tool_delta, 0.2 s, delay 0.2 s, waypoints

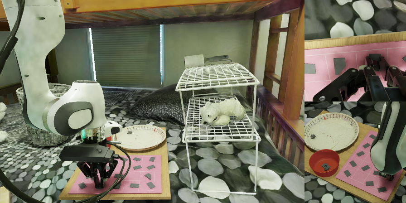R -191 455 577, 0 100 0, -99 0 13, 18. Camera 488, -1 29 96, 100 4 0

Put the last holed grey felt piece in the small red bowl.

R472514450500500500482
